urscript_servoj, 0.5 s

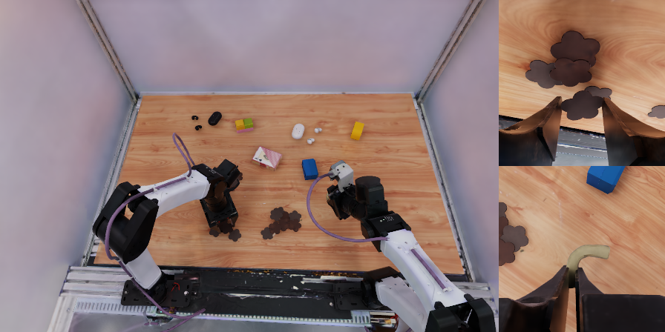R joints 14 53 26 -11 -16 -13, 255 -206 99, 67 43 -61, 56 -83 2, 9. L joints -36 99 59 -49 0 -60, 202 116 34, 1 -2 -100, 41 -91 2, 40. Camera -144 -19 973, 51 6 -86, 2 -100 -5
servoj([0.2459, 0.9259, 0.4506, -0.1998, -0.2709, -0.2254]) # right
rq_move(230) # right
servoj([-0.6319, 1.7256, 1.0368, -0.8584, 0.0016, -1.0508]) # left
rq_move(145) # left

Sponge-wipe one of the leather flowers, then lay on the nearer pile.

servoj([0.2412, 0.9264, 0.4453, -0.2021, -0.2742, -0.2244]) # right
rq_move(255) # right
servoj([-0.5964, 1.7282, 1.0045, -0.8090, -0.0870, -1.0467]) # left
rq_move(179) # left
